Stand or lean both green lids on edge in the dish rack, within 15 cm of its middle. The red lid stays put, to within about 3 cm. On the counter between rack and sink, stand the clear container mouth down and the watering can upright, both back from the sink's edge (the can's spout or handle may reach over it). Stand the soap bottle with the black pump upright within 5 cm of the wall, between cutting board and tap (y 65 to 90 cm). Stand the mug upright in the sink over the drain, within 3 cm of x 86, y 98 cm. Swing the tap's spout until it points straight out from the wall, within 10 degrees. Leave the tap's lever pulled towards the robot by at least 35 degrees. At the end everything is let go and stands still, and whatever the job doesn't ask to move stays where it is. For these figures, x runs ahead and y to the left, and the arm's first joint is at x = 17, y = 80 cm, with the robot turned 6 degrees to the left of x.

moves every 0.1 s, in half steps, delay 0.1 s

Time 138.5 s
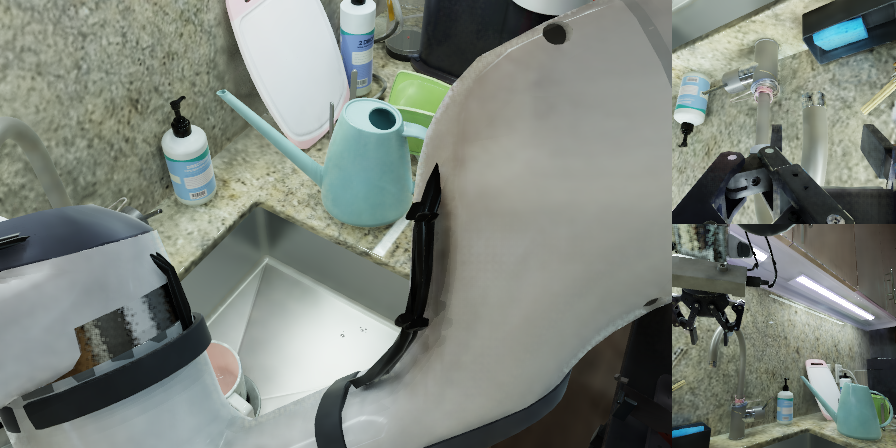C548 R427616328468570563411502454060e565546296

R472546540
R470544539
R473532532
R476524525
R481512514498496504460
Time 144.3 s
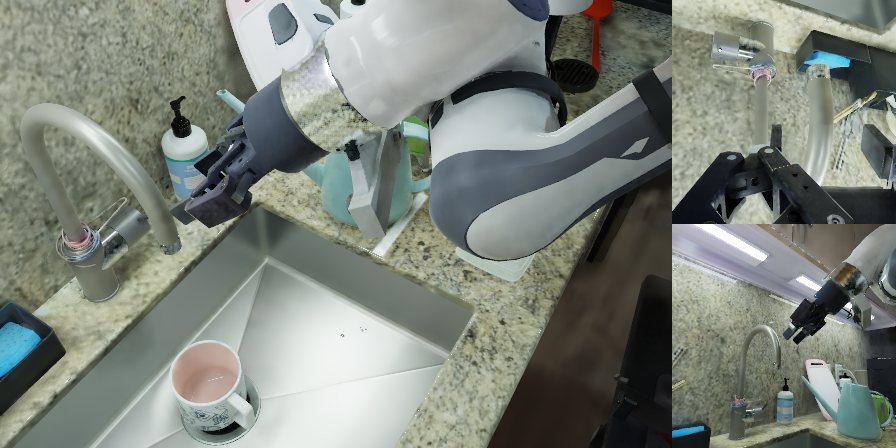C548 R465609356428568512481497402061e611525329

R520526489504502491500
R519524491506502492500
R516520494505502493500
R512512499504502495500
R506504501
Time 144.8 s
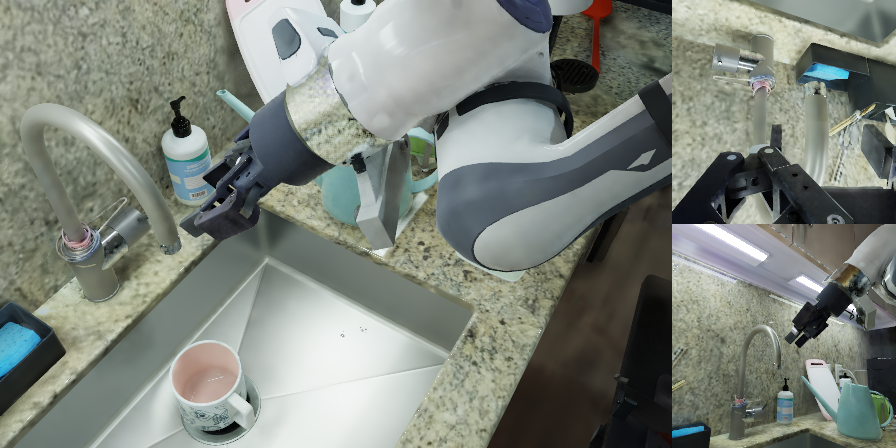C548 R467612355430570513481499402061e611524327

hold
hold
hold
hold
hold
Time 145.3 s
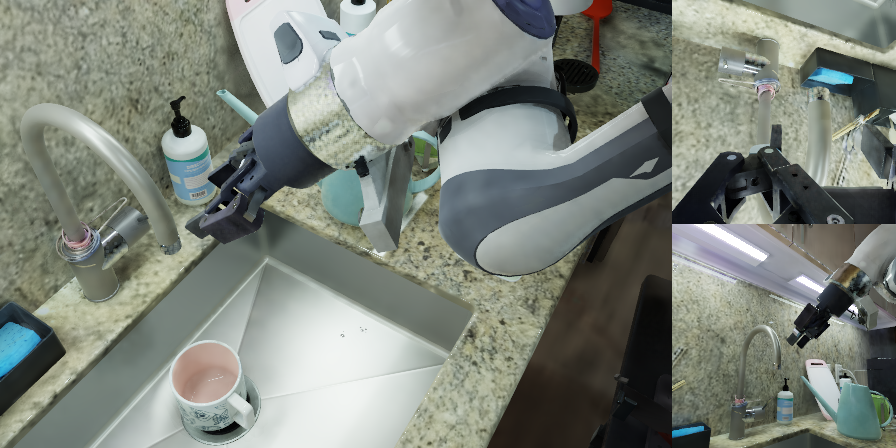C548 R468612355431571514481501402061e610524324

R497500497
R497500497
R497500497
R497500497
R497500497
R497500497
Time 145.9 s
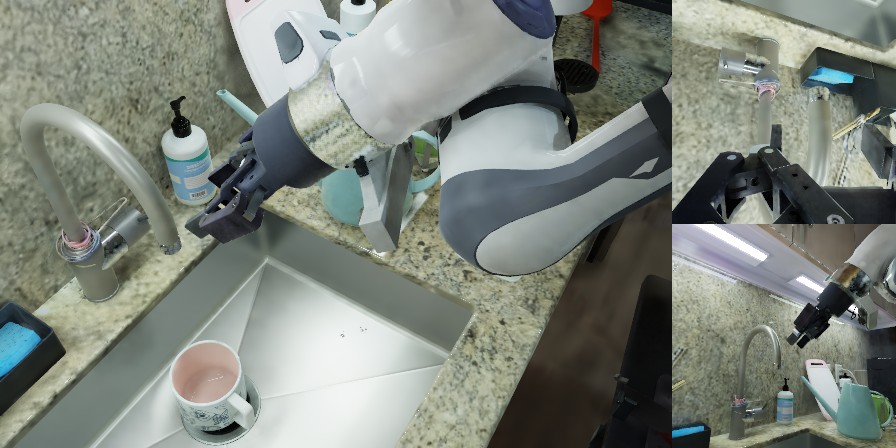C548 R468612355431571514480500402061e610524324

R497500497
hold
hold
hold
hold
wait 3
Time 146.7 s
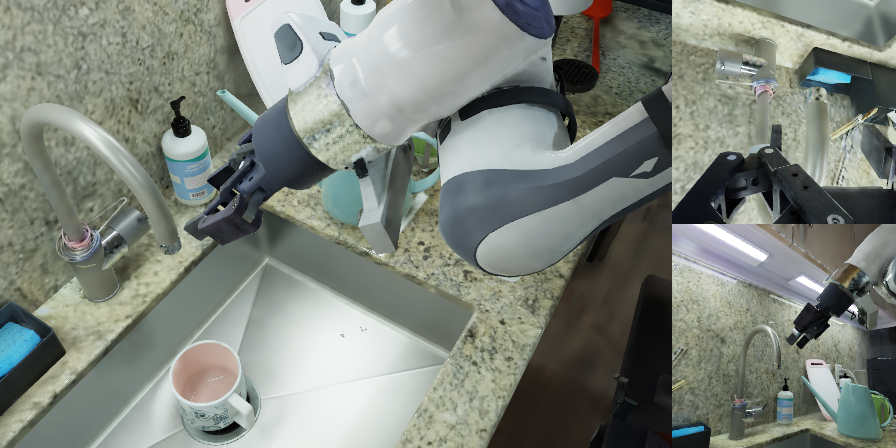C548 R467613355431571513480499402061e610524325

hold
R498498504
R498498504
R498498504
hold
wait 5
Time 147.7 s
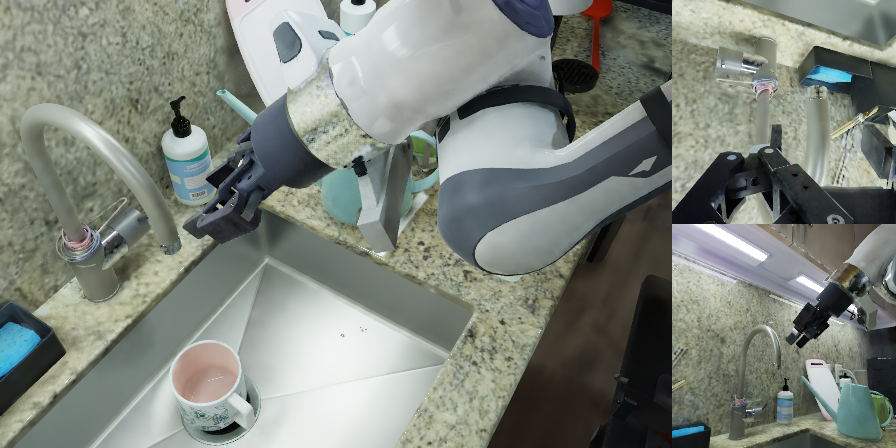C548 R467612355431571514480500402061e610524325

hold
hold
hold
hold
hold
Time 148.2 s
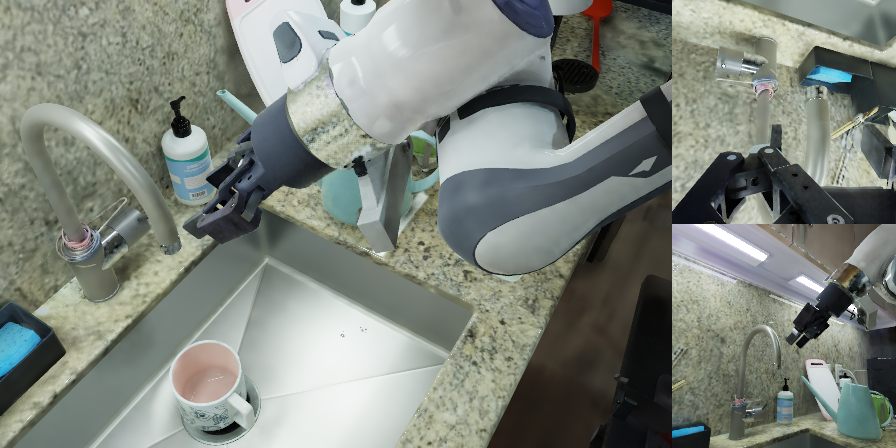C548 R467612355431571514480500402061e610524325

done
